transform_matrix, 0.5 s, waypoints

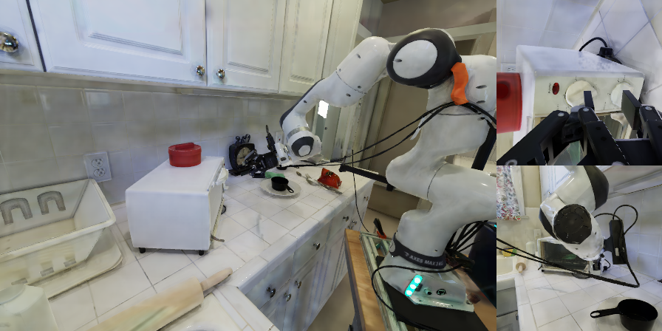R 617 -147 146, 88 25 -40, -33 -27 -91, 34. Camera 333 632 447, 29 -90 -32, -94 -32 5
matrix: 0.337 -0.328 0.882 0.617 -0.929 -0.270 0.255 -0.147 0.155 -0.905 -0.396 0.146; gripper: 0.034

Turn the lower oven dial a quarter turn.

matrix: 0.369 -0.300 0.880 0.602 -0.918 -0.264 0.295 -0.130 0.143 -0.917 -0.373 0.143
